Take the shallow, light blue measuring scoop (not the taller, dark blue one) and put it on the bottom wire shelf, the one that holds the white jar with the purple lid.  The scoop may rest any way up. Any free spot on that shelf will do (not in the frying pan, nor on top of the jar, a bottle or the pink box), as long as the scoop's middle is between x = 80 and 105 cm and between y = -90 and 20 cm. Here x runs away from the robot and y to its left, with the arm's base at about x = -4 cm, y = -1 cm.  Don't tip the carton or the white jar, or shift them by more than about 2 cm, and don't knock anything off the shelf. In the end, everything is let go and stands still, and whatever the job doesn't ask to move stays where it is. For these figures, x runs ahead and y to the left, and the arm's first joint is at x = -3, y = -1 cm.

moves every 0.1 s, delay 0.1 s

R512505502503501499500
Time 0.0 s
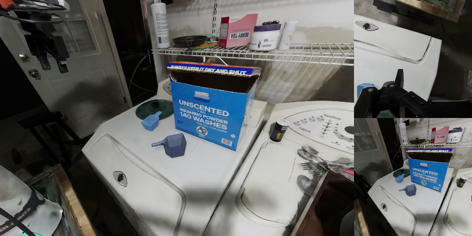C535 R396530368491599491409496540089e357473265

R524509505505502499500
R537514507508503498490
R547518507510503497490
R548518505509502497492
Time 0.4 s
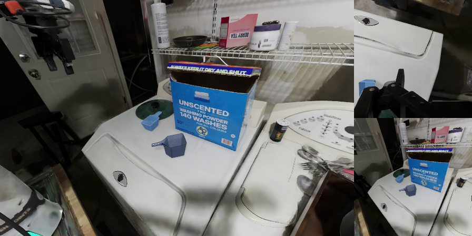C535 R403532370491600497410493543078e357473265

R548519505509502496490
R548519505510502496490
R549520506510503495492
R538516504507502496500
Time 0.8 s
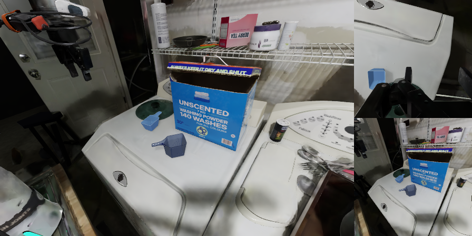C535 R416538372494600508411491545068e357473265

R537517503507502496489
R539519505508501496489
R545522506509502496491
R536518503507501497500
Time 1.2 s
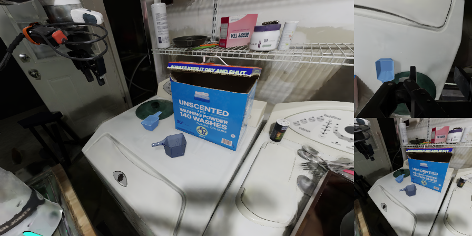C535 R426543374496599516412489547057e358472266

R536519503507501497489
R537521505508502496489
R539522506509502496491
R541527506509502496490
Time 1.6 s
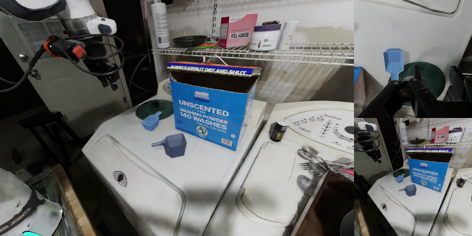C535 R437549376500597524413488549046e361471268

R541529507510502497490
R538528508509502497492
R537529508510503498500
R536530509510503498500
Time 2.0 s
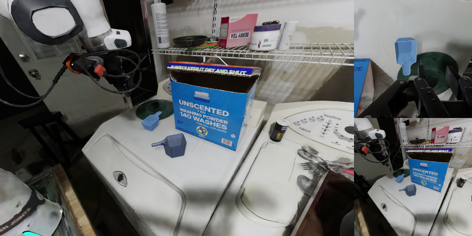C535 R449558378504594533415486550036e366469272

R533528508509502498500
R532531509509502498500
R531532511510502498500
R528531511509502498500
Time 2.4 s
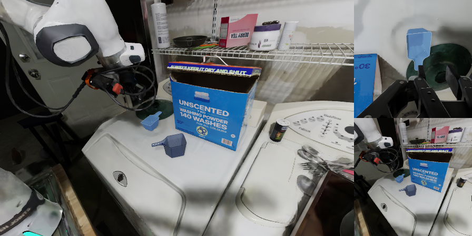C535 R459567380507591541416483552036e373467278

R526531510508502498500
R524528509507501498500
R521524508506501497500
R515517506505501498500
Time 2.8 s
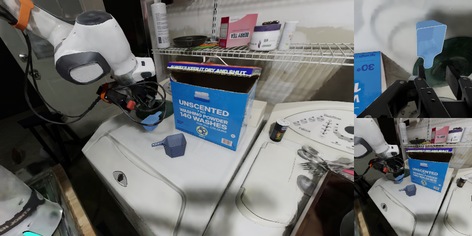C535 R464574381509588547417481552036e379466282

R513513505504500498500
R511510505504500498500
R511509504504500498500
R511508504503500498500
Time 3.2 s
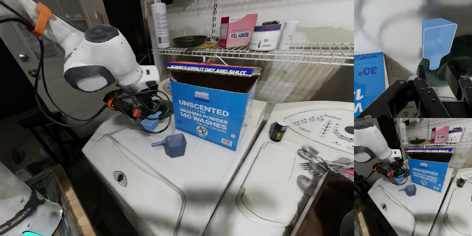C535 R467579382510586550417479552036e384465285

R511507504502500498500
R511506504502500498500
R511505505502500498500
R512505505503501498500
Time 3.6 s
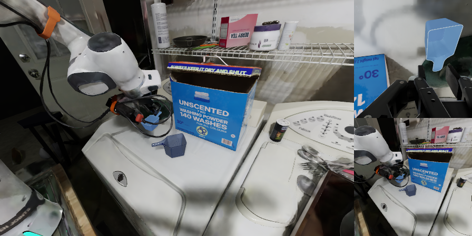C535 R468581382510585551417479552036e386465287

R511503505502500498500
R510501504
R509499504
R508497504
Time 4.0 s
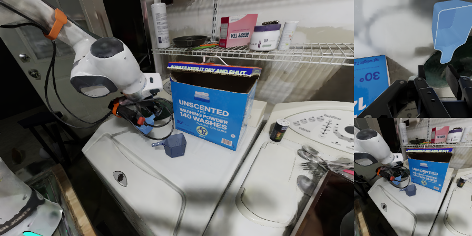C535 R469583383511585552418478552036e388466289

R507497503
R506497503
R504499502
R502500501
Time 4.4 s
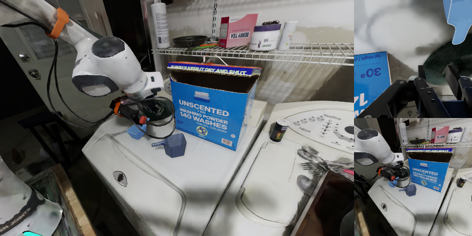C535 R470582383512584552417479552036e388466289

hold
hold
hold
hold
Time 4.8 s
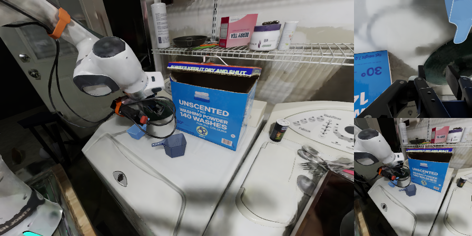C535 R471582384512584552417480552036e388466290

hold
R491502494501500499500
R483505488502499499500
R470510480503498498500
R459512475504497498500
R460508477505497499500
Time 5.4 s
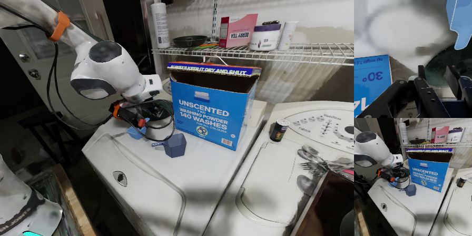C535 R468586380514584552416482552036e388466287

R461509481506497499500
R465512485507498499500
R471514490507498499500
R475515494506498499500
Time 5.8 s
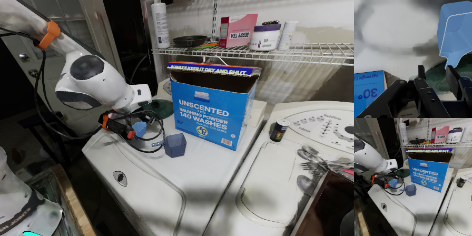C535 R460591375515582555416481550036e390467281

R481513499505498499500
R485511502505499500500
R487510504505499500500
R488510504506499500500
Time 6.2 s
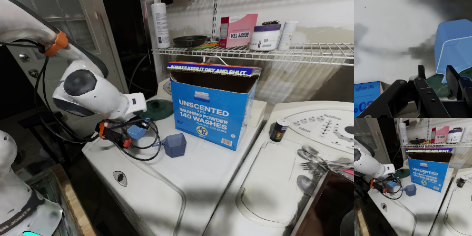C535 R457596375516581556415482550036e399470276

R489510505506499500500
R488510506507499501500e559540461
R487509507507499502500
R488509508507499502500
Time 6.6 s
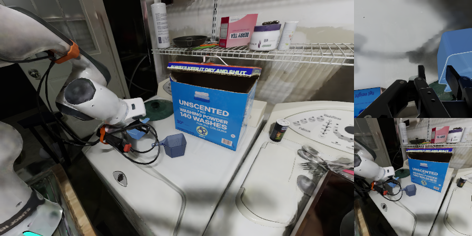C535 R457600375518580557415484550036e411476272

R489506508507499502500e544541468
R491504508506498501500
R492501508506498501500
R494499507505498500500
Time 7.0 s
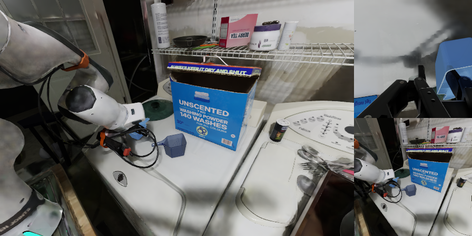C535 R455603375517580558415481550036e421483267

R495497507505499500500
R496496506504499500500
R496496506504498500465
R496496505504498500465
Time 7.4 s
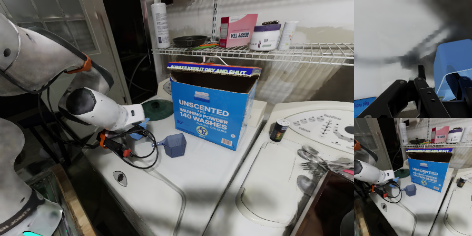C535 R455604376517579559416481550033e423486265

R497496505504498499467
R497497504503499500477
R497498502503500500488
R498498501
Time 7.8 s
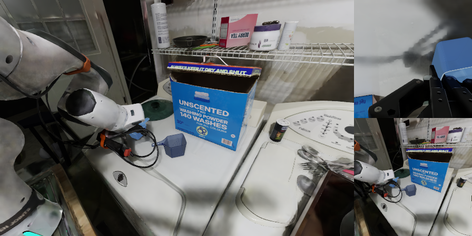C535 R454603377516577561414480548002e424488264

Re500502497
hold
R502500499
R502501498
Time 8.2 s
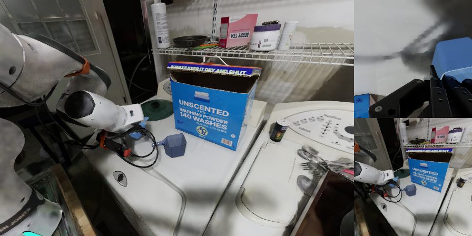C535 R453602378516576563414479547002e426490262

R501501498
R501501498
R501501498
R502497499
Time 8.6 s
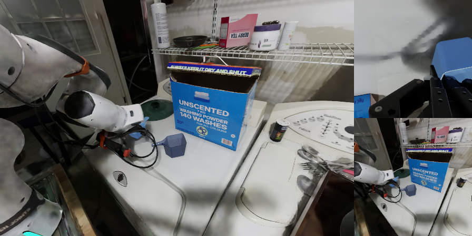C535 R454602377516576563415479548002e425489262

R502492500
R502485503
R502481504
R502478505
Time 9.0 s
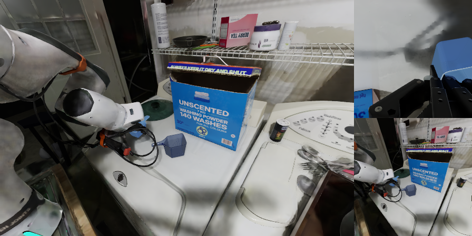C535 R455599378517576563415480548002e420485263

R505476507
R507475509e433451543
R509476511e432455547
R511478513497499500499
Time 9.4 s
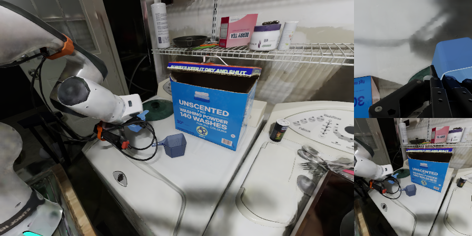C535 R455591379517575563415478549002e406476267

R512480515497499500499
R511481516
R510480518
R509478518
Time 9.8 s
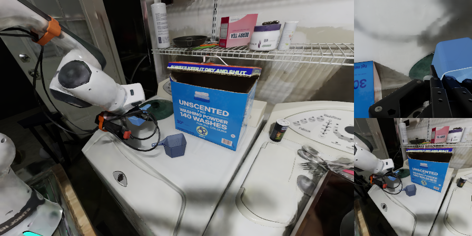C535 R459585381518577561415481549002e392468276

R509476518
R506482515
R503488512
R500493510
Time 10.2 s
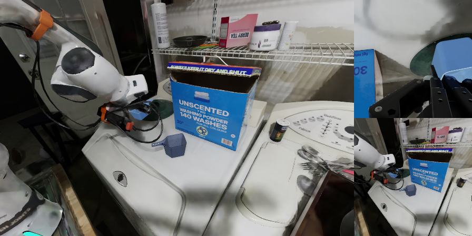C535 R461580383519577561415481550002e387467279

R499495510501498502499
R498495510501498502499
R499495509
R500497506
